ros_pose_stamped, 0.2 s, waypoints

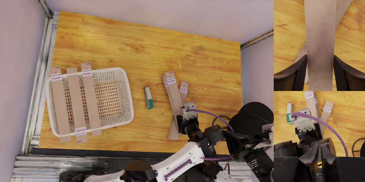R 221 -208 351, 78 8 -62, 10 -100 0, 4. L 255 -182 83, 57 -6 -82, 23 -95 23, 43. Camera 302 198 827, 13 -19 -97, -2 -98 19
right_pose: {position: {x: 0.2212, y: -0.2076, z: 0.3511}, orientation: {x: -0.900, y: -0.043, z: -0.433, w: 0.022}}
right_gripper: {position: 0.0042}
left_pose: {position: {x: 0.2553, y: -0.1816, z: 0.0830}, orientation: {x: 0.943, y: 0.146, z: 0.289, w: 0.075}}
left_gripper: {position: 0.0429}

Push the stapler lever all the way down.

right_pose: {position: {x: 0.2257, y: -0.2107, z: 0.3610}, orientation: {x: -0.895, y: -0.034, z: -0.444, w: 0.011}}
right_gripper: {position: 0.0043}
left_pose: {position: {x: 0.2602, y: -0.1920, z: 0.0626}, orientation: {x: 0.943, y: 0.141, z: 0.289, w: 0.080}}
left_gripper: {position: 0.0004}
